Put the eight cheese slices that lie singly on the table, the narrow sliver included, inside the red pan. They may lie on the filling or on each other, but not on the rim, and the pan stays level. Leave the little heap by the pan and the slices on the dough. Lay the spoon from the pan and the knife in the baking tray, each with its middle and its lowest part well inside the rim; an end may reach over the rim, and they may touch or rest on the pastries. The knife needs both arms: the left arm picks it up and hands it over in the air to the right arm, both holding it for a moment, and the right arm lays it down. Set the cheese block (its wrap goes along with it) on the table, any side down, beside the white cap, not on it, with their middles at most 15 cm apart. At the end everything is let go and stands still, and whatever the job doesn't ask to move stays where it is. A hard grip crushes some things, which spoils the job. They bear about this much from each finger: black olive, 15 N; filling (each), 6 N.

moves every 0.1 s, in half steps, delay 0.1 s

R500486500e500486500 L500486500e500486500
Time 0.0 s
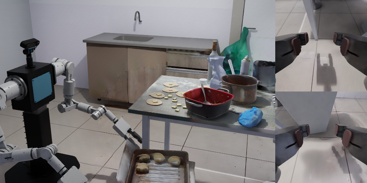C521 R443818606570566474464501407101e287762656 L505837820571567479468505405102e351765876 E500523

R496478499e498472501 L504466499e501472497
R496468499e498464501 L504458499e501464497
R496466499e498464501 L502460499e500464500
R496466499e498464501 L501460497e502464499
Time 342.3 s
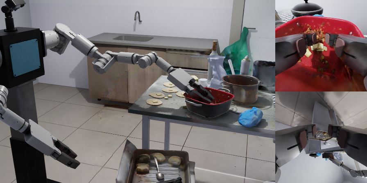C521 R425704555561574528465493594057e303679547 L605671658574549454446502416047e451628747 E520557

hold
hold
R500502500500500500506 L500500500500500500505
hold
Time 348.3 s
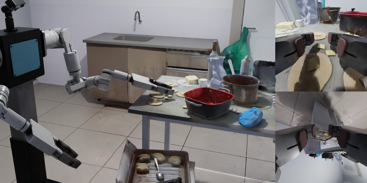C521 R426704556561574529465493593058e304679547 L556678725594532510510503401060e401680767 E520557

hold
L500500500500500500508
hold
hold
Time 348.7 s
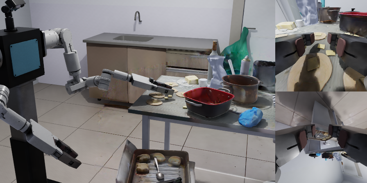C521 R426704556561574529465493593057e304679547 L556678725594532510510503401056e401680767 E520557

L500500500500500500508
hold
hold
L500500500500500500506
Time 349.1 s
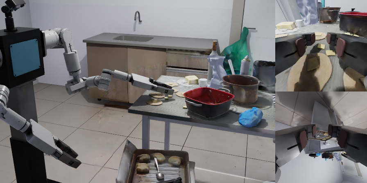C521 R426704556561574529465493593055e304679547 L556678725594532510510503401056e401680767 E520557

R498502500500500500505
hold
hold
R500500500500500500506 L500500500500500500505
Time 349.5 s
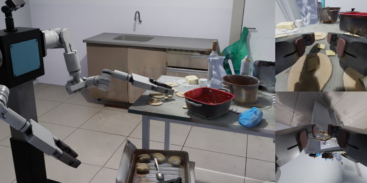C521 R426704556561574529465493593056e304679547 L556678725594532510510503401060e401680767 E520557

hold
hold
R500500500500500500506 L500500500500500500508
L500502500
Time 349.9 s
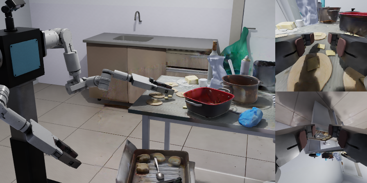C521 R426704556561574529465493593058e304679547 L556678725594532510510503401061e401680767 E520557

hold
R500500500500500500505 L500500500500500500508
hold
hold
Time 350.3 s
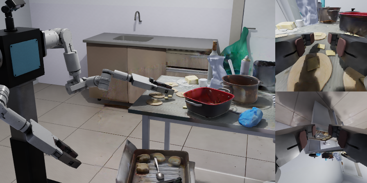C521 R426704556561574529465493593054e304679547 L556678725594532510510503401058e401680767 E520557

R500500500500500500506 L500500500500500500506
hold
hold
R500502500500500500505
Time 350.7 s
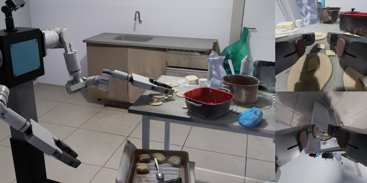C521 R426704556561574529465493593055e304679547 L556678725594532510510503401056e401680767 E520557

L500502500500500500507
hold
hold
L500500500500500500508
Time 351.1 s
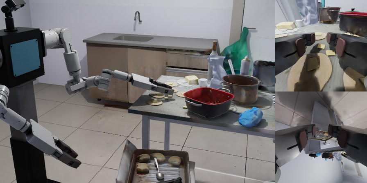C521 R426704556561574529465493593058e304679547 L556678725594532510510503401058e401680767 E520557

hold
hold
L500500498500500500507
hold
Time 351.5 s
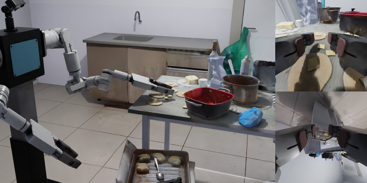C521 R426704556561574529465493593058e304679547 L556678725594532510510503401061e401680767 E520557

hold
R500500500500500500505 L500500500500500500505
hold
hold
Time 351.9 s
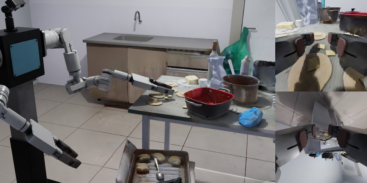C521 R426704556561574529465493593054e304679547 L556678725594532510510503401059e401680767 E520557

R500500500500500500506
L500500500500500500507
hold
R500500500500500500505
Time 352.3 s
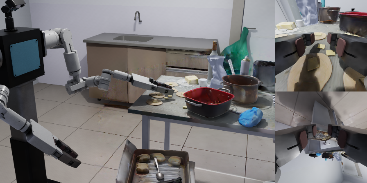C521 R426704556561574529465493593055e304679547 L556678725594532510510503401055e401680767 E520557

L500502500500500500509
hold
hold
L500500500500500500507
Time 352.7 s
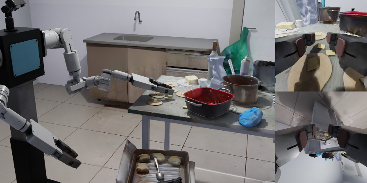C521 R426704556561574529465493593058e304679547 L556678725594532510510503401057e401680767 E520557

hold
hold
hold
L500500500500500500506
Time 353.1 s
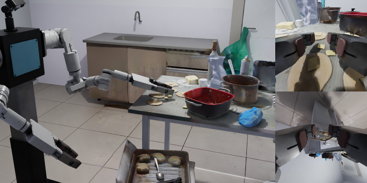C521 R426704556561574529465493593057e304679547 L556678725594532510510503401060e401680767 E520557

hold
R500500500500500500506
L500500500500500500507
hold
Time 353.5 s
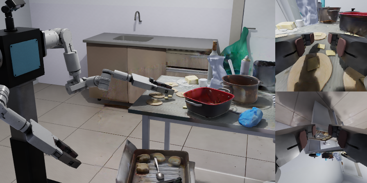C521 R426704556561574529465493593054e304679547 L556678725594532510510503401061e401680767 E520557

R500500500500500500506
L500500500500500500508
hold
R500502500500500500506
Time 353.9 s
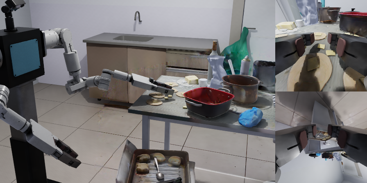C521 R426704556561574529465493593055e304679547 L556678725594532510510503401057e401680767 E520557

L500500500500500500507
L500506500
L498512500500504502500
L498514498
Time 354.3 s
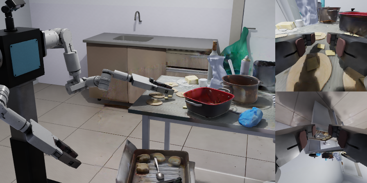C521 R426704556561574529465493593058e304679547 L556679725594532510509503400055e401680768 E520557

L498514500500504502505
L500516500
L500516502
L500514500500500500508
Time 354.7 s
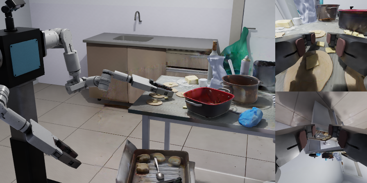C521 R426704556561574529465493593057e304679547 L556681724594533507506503400057e400680770 E520557

L500514500
L500512500
L498510500500500500507
L498506500
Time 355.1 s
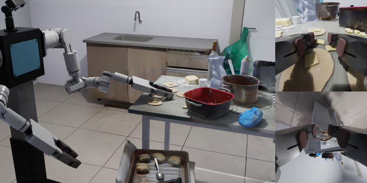C521 R426704556561574529465493593055e304679547 L556684724594533507507503400060e399681771 E520557

R500500500500500500505
L500502500500500500507
hold
R500500500500500500506 L500502500500500500505
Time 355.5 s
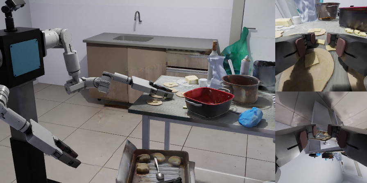C521 R426704556561574529465493593055e304679547 L556684724594533507507503400055e398681771 E520557

hold
hold
R500500500500500500505
hold
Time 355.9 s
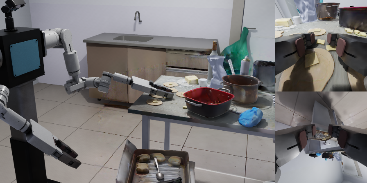C521 R426704556561574529465493593058e304679547 L556684724594533507507503400057e398681771 E520557

hold
hold
hold
hold
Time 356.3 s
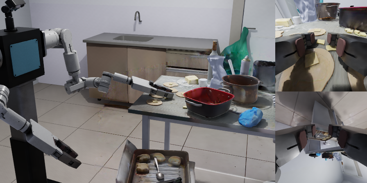C521 R426704556561574529465493593056e304679547 L556684724594533507507503400057e398681771 E520557

hold
R500500500500500500505
hold
hold
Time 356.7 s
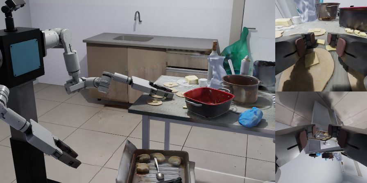C521 R426704556561574529465493593055e304679547 L556684724594533507507503400057e398681771 E520557

R500500498500500500505
hold
hold
R500500500500500500506
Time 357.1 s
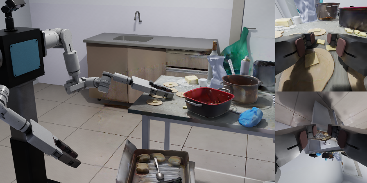C521 R426704556561574529465493593055e304679547 L556684724594533507507503400057e398681771 E520557

hold
hold
hold
hold
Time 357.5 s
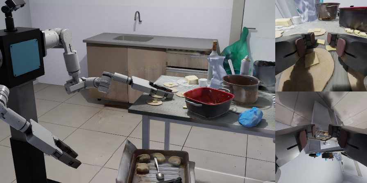C521 R426704556561574529465493593058e304679547 L556684724594533507507503400057e398681771 E520557

hold
R500500500500500500505
hold
hold
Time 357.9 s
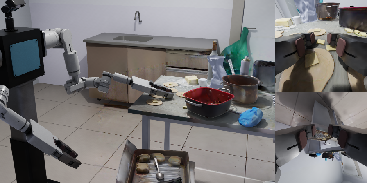C521 R426704556561574529465493593056e304679547 L556684724594533507507503400057e398681771 E520557

hold
hold
hold
hold
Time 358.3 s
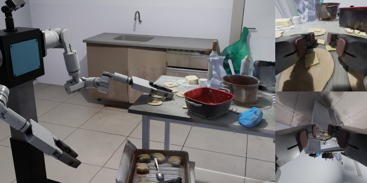C521 R426704556561574529465493593055e304679547 L556684724594533507507503400057e398681771 E520557

hold
hold
hold
hold
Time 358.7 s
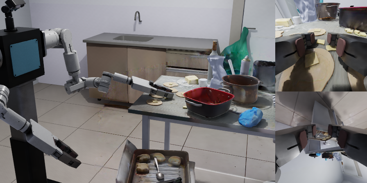C521 R426704556561574529465493593057e304679547 L556684724594533507507503400057e398681771 E520557

hold
hold
R500500502500500500505
hold
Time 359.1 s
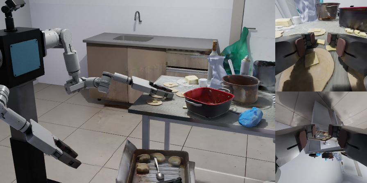C521 R426704556561574529465493593057e304679547 L556684724594533507507503400057e398681771 E520557

hold
R500500500500500500506
hold
hold
